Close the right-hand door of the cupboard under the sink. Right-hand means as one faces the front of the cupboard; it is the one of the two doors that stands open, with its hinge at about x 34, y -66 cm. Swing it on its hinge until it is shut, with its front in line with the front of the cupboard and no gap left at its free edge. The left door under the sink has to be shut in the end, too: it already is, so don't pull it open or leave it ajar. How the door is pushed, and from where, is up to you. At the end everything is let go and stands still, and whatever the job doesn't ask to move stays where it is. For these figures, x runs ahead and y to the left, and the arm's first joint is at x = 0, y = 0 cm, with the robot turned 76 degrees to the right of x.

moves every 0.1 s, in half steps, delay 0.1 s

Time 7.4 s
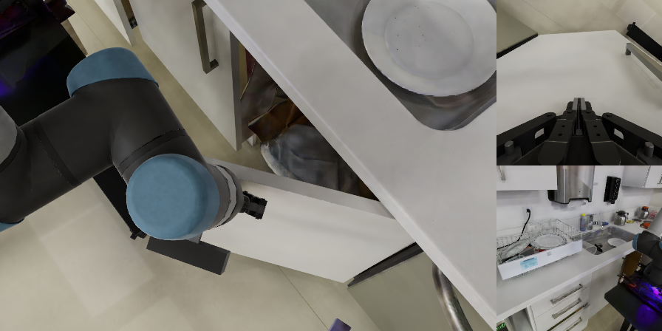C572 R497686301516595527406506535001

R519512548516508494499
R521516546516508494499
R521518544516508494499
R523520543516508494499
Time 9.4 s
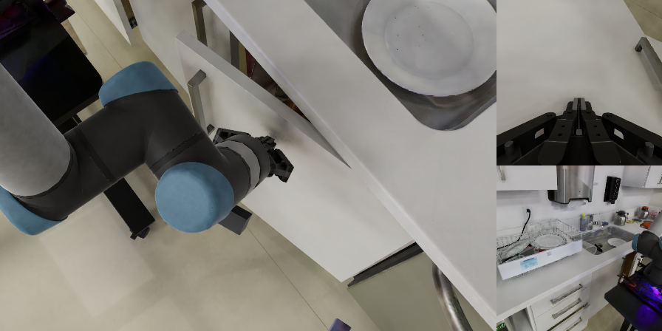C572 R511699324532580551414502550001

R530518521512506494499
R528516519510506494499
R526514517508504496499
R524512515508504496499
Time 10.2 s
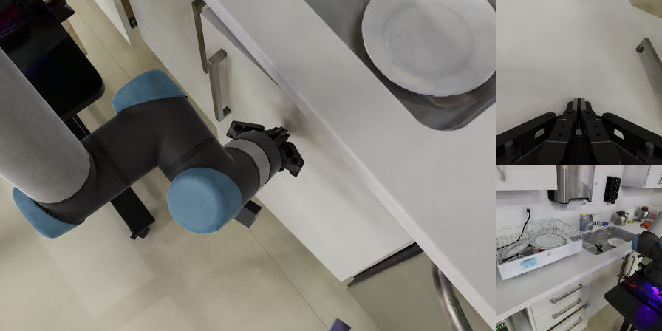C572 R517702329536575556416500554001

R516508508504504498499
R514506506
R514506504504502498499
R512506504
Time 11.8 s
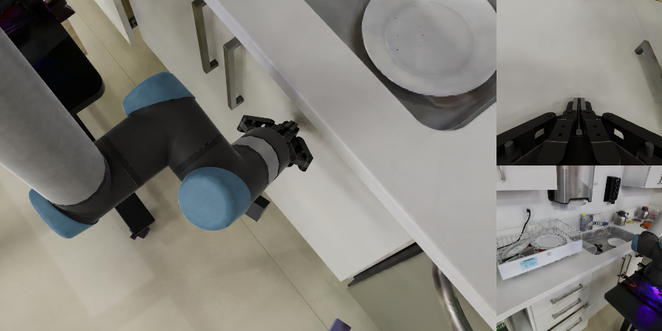C572 R521704332538572558417499556001

R508500500
R506500498
R506500498
R504500498
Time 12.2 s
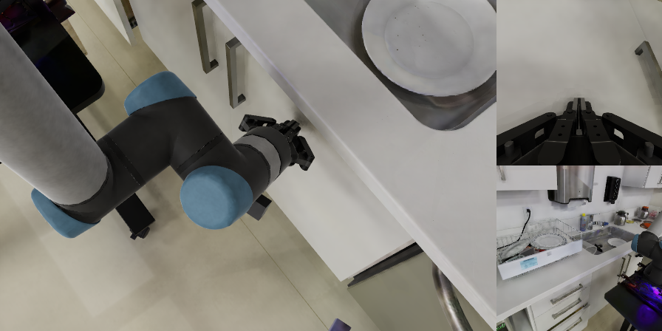C572 R521704332538572558417499556001

hold
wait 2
R496494490500500498534
R490486484500500498534
R485480476500500498534
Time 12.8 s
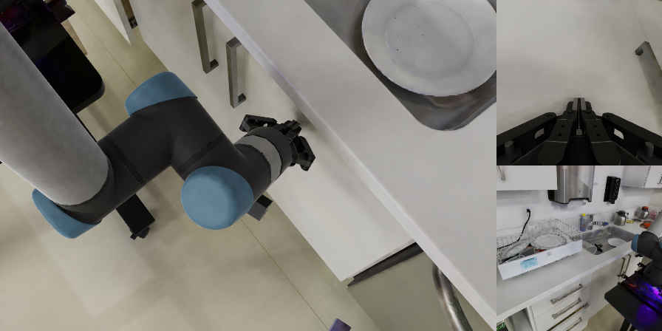C572 R521704332538572558417499556001

R479474472500500500534
R475470467500500500522
R473470467500500500507
R473470467
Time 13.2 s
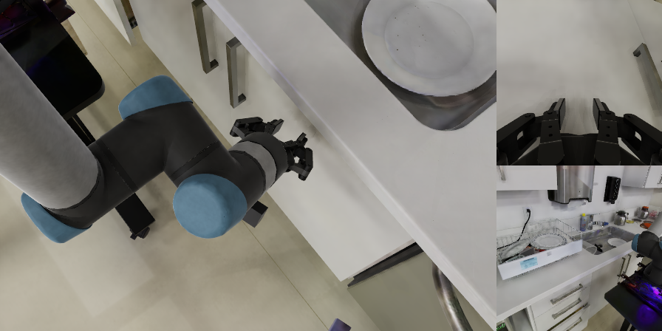C572 R519701328539572558417500556035

R473472469
R475468471500500500540
R477464473500500500540
R479462474500500500540
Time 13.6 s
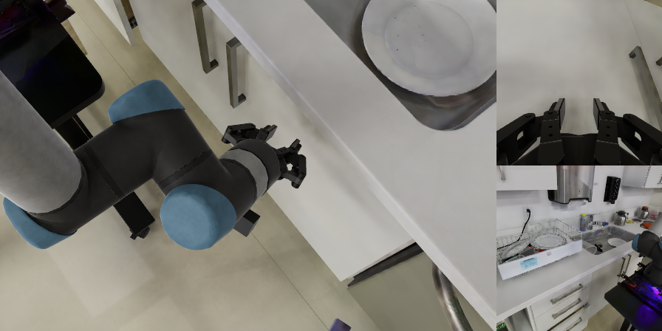C572 R516698325539572558417500556036

R479460476500500500540
R479458476500500500537
R479458476500500500522
R479456476500500500510
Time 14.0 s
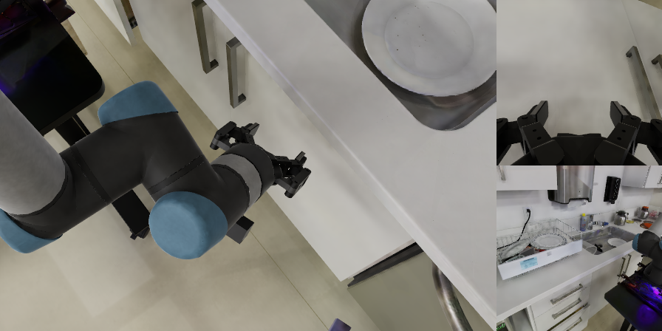C572 R514693322539572558417500556075

R478458478500500500510
R484468484
R488478488
R492486494
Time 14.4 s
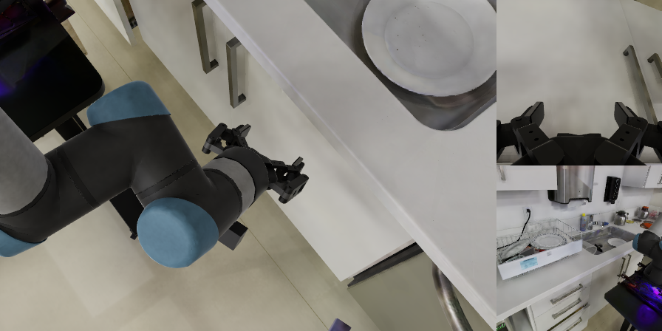C572 R512689319539572558417500556085

R494492496
R494494498
R496496500
R496498500
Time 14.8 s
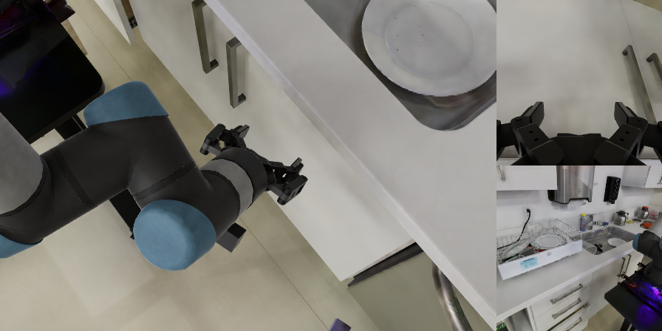C572 R512688319539572558417500556085

hold
hold
hold
hold
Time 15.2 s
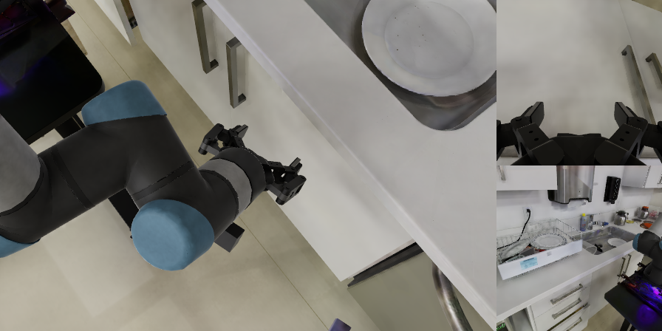C572 R512688319539572558417500556085

hold
hold
hold
hold
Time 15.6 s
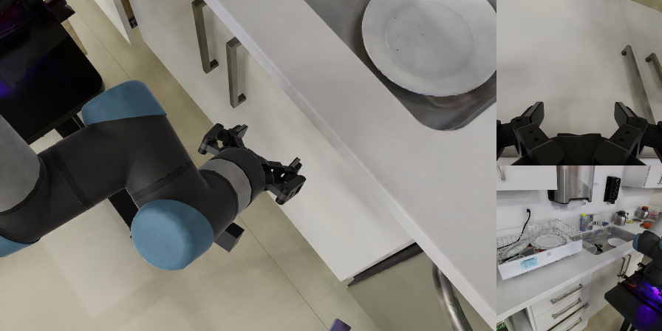C572 R512688319539572558417500556085

hold
hold
hold
hold
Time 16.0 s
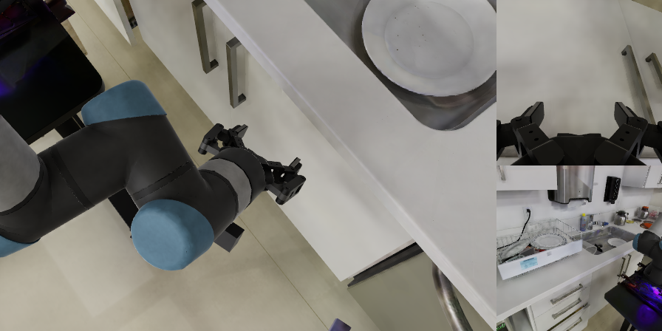C572 R512688319539572558417500556085

hold
hold
hold
hold
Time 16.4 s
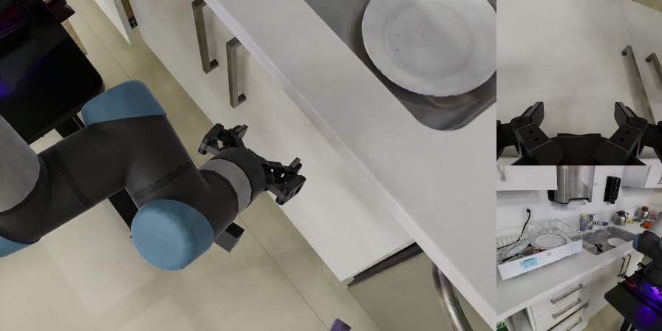C572 R512688319539572558417500556085

done
